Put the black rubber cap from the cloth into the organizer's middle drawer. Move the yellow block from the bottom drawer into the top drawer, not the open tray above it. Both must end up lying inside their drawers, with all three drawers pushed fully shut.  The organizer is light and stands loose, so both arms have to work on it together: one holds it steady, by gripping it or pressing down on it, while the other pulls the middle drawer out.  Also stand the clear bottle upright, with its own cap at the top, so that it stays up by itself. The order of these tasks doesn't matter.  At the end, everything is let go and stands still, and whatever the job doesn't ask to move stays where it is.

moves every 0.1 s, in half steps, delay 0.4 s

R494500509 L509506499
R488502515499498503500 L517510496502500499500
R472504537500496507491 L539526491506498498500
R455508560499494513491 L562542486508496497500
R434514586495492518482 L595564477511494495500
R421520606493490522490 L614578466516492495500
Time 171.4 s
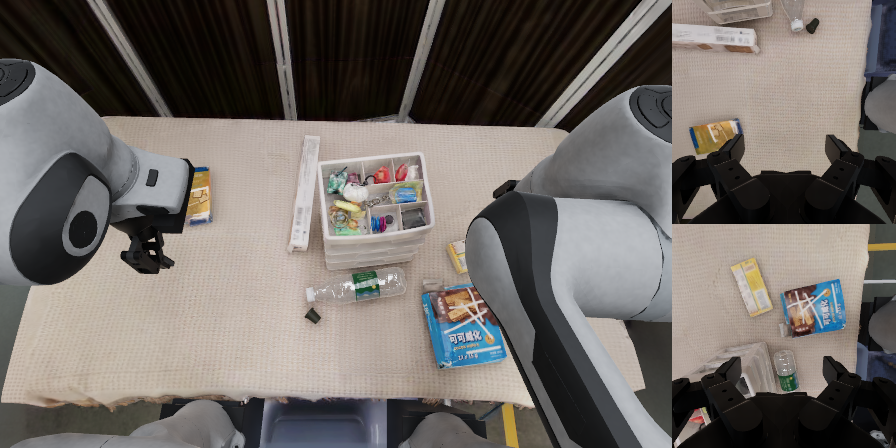C569 R564637294501600503495503400085e557555175 L437639299502600499498499400085e431555181

R417524618491488523481 L624584460517490494500
R416526624491486523490 L625586457519490492500
R417528626491486523481 L622586456519490492500
R419526624492488524490 L619586459520490494500
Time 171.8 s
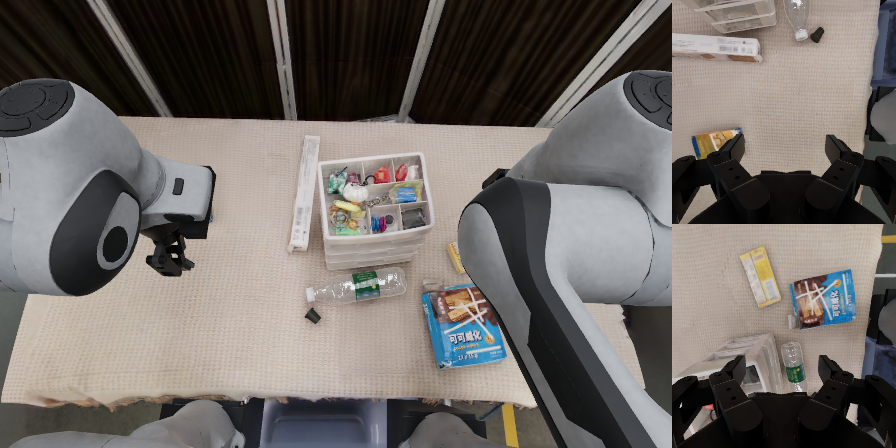C569 R557636302496600505497505400067e558553181 L448645299504600503499503400085e431555180

R419524622492488524481 L617588460520490494495
R419522622494488523490 L616590463519490492495
R417526618494488523487 L616598465516490492495
R415534615494488523495 L615606468515490493500
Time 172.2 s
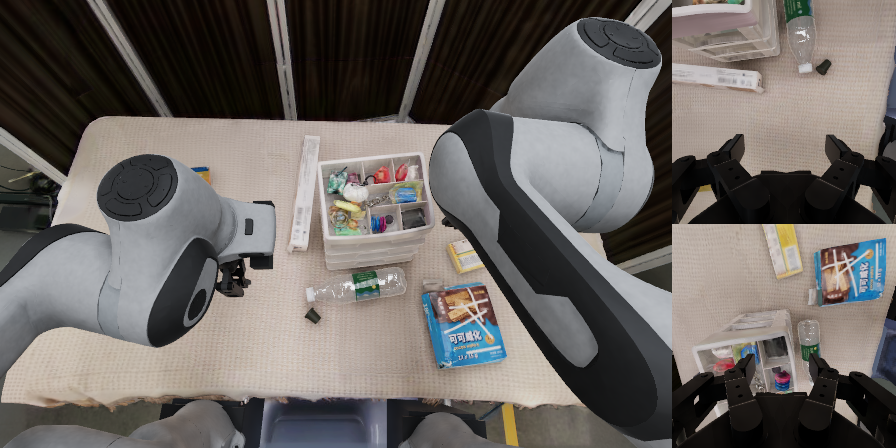C569 R545638318485599502502502400048e559548200 L468658294506599513503513401085e430556179

R419542603495488522500 L615612471512490492500
R425546594496490519500 L616614470512490492500
R441540574497492514500 L604606473509490492500
R455532556498494511500 L588596478505492492500
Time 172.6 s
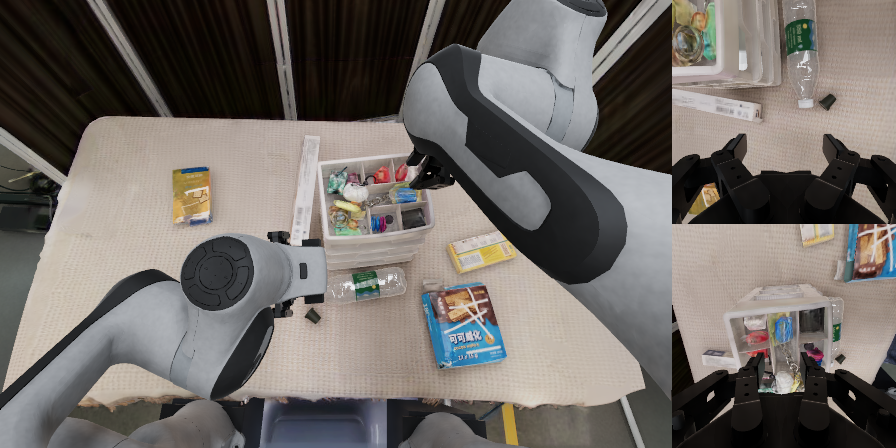C569 R533641333475597499507501400034e558547218 L485669290509596527508526404080e433554184

R469518537498496508500 L566570488501494494500
R481508522500498507500 L553546497498494494500
R487504513502498506500 L534524502498496494500
R488502508 L520512501
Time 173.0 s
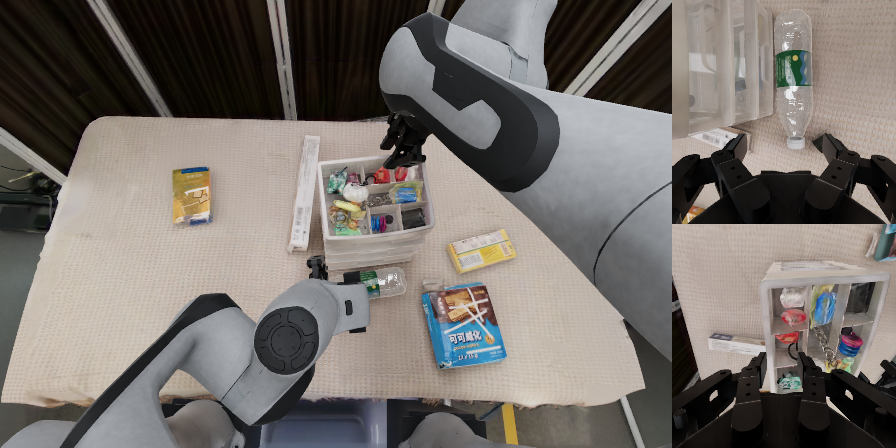C569 R525646344469595496511499401034e556549231 L500683285510593536512535407080e445550197

R490504507 L511508498
R490504507 L507506496
R492506505 L506508494
R494506506 L506508494
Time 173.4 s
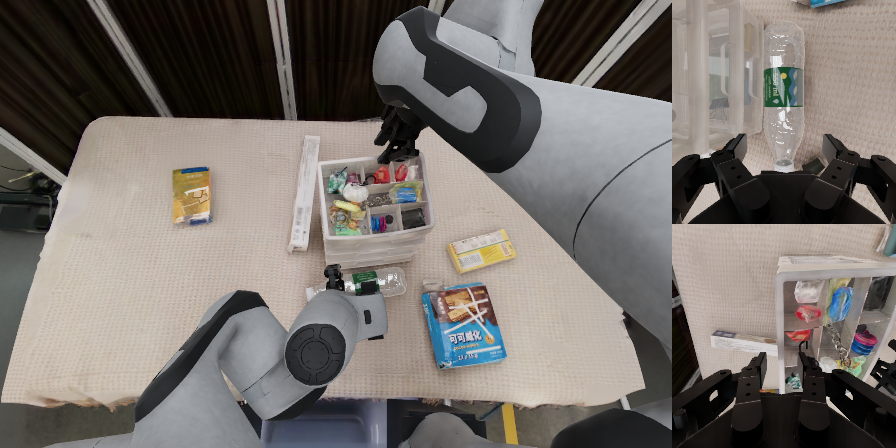C569 R524647346468595496511500401034e555550234 L506688285511592537515535408080e454550204

R496506505 L506508494
R498506504 L504506495
R498502504 L503504498
hold
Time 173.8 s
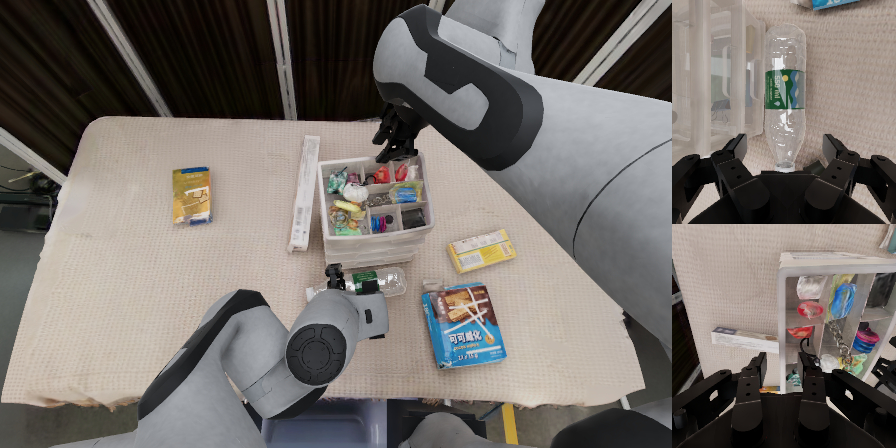C569 R523647346466594496512500401034e555550235 L506688285511592537515536408080e455550205

hold
hold
hold
hold
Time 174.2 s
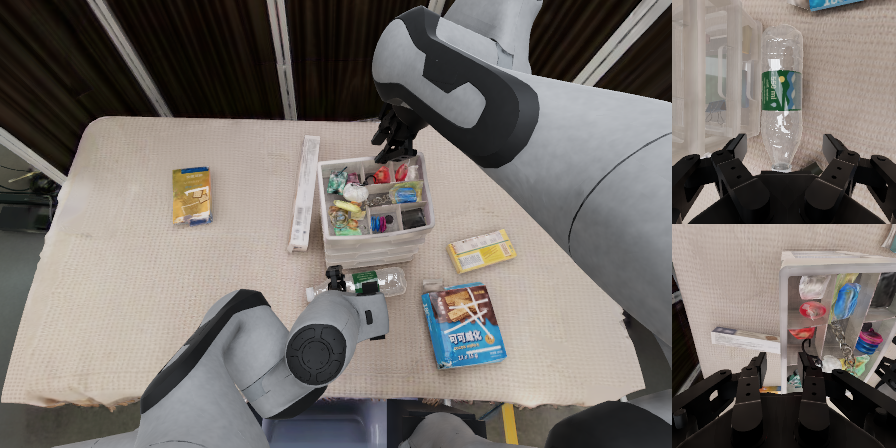C569 R522648346466594496512500401034e555551235 L506689284512592536516534407080e455550206

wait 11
L501506504
L504512507504500502500
L514530517
L519544526507500500500
L519550533507500500500
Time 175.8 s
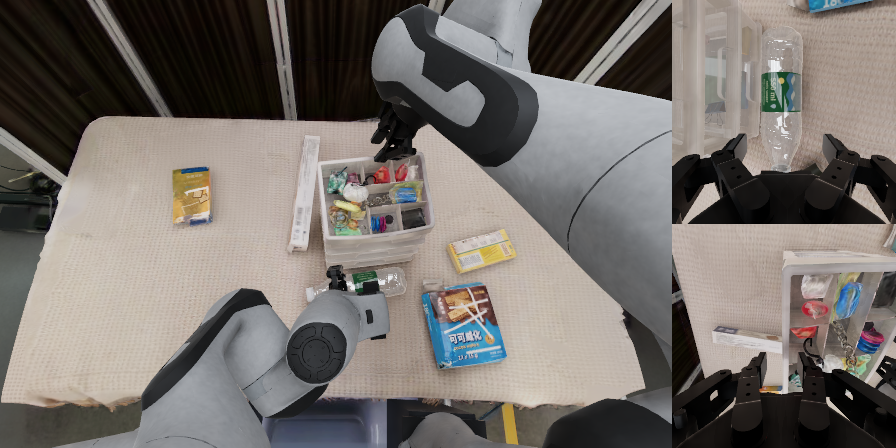C569 R522647347466594496512501401034e555551236 L507690284512593536515534407080e456551207

L516556535e590536551
L510554537e584538548
L504550536
L499544532505498504500
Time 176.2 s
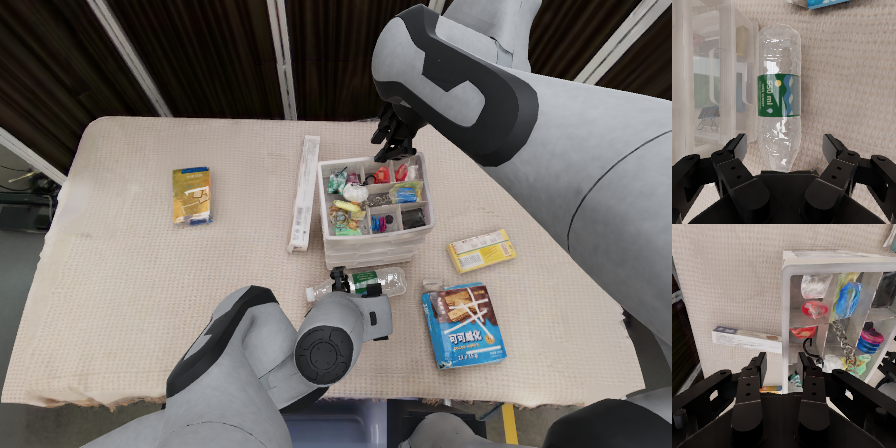C569 R522647347466594496512500401034e555551236 L509694286512592537514536408080e463553211

L500538526505498504500
L503532522507498503500
L504528521507498503500
L503524519507498503500
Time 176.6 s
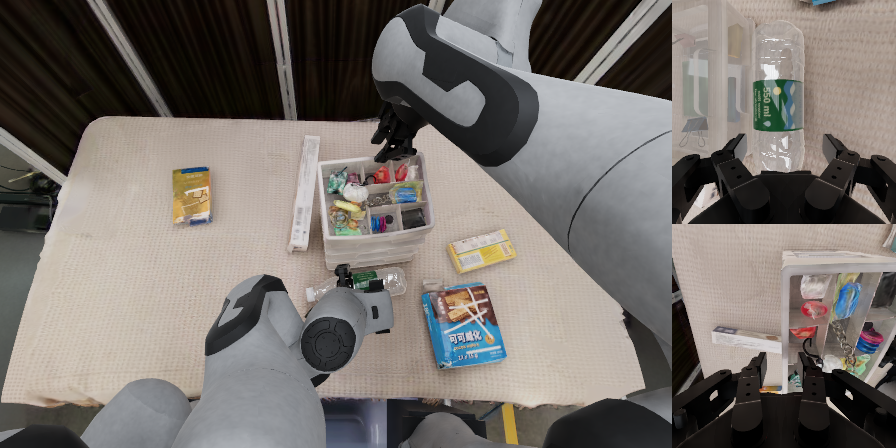C569 R522647347466594496512500401034e555551236 L510701289513592537515535407080e471556218

L503522519506500501500
L501520521
L500520519
L499516517
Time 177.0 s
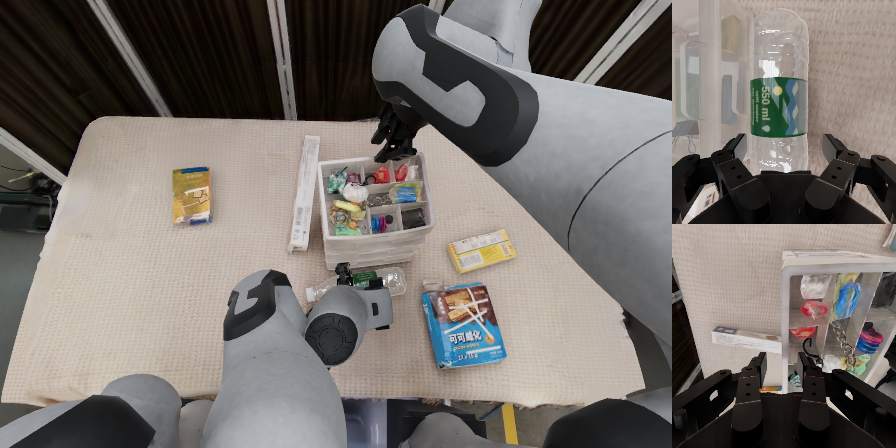C569 R522647347466594496512500401034e555551236 L511705290512592537515535408080e476559221

L500512514
L502508513
L502506511
L501506509
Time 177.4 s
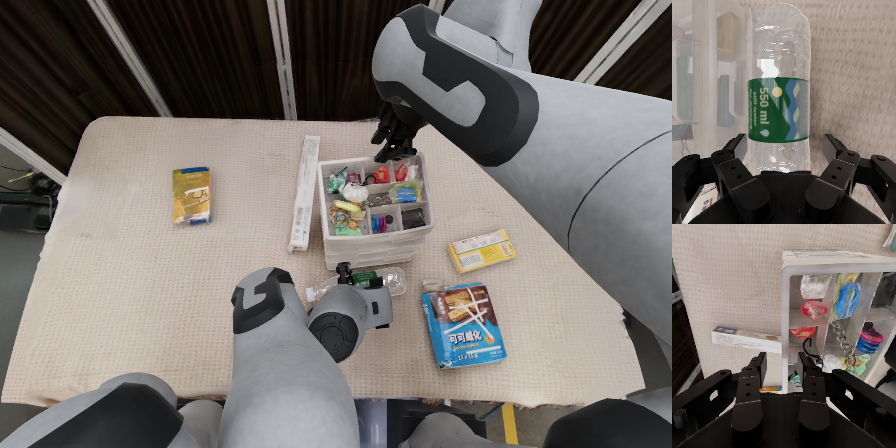C569 R522647347466594496512500401034e555551236 L511707292512592537515536408080e479561222

L500504507
L501504504
hold
hold
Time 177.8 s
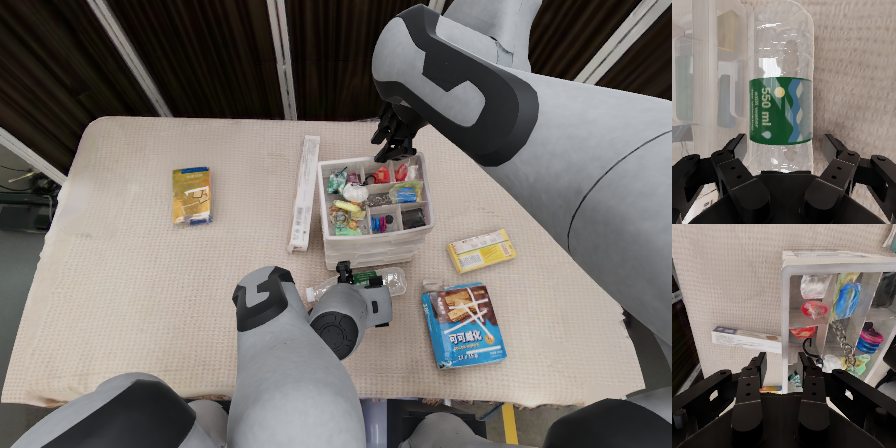C569 R522647347466594496512500401034e555551236 L511708293512592538515537408080e480562223

hold
hold
L500498500500500500460
L500496500500500500460
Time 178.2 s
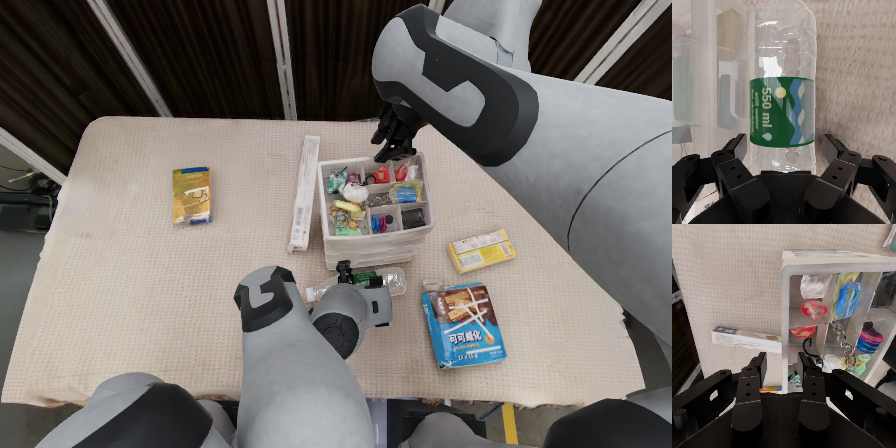C569 R522647347466594496512500401034e555551236 L511708293512591539515537408080e482563222

L500496500500500500460
L499496498501498502460
L496496498501498502460
L496494498499498503460
L495484496499498503460
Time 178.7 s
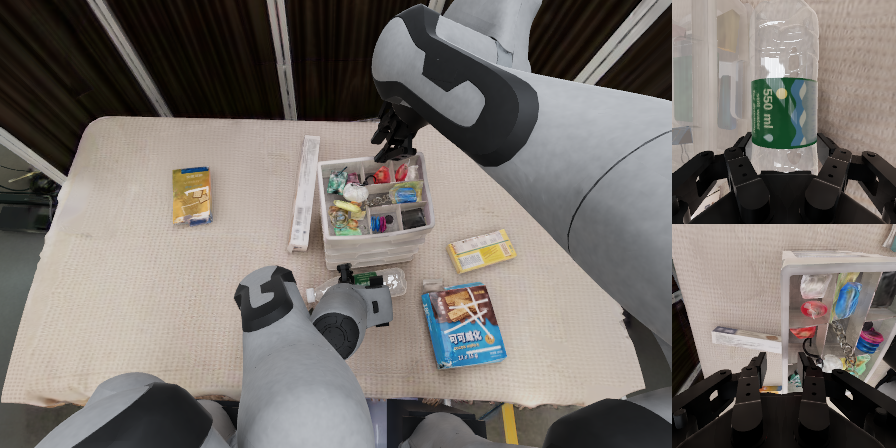C569 R522647347466594496512500401034e555551236 L511708293512591539515538408058e482563222

L496476493
L496456486
L496440479
L484436472494502506490
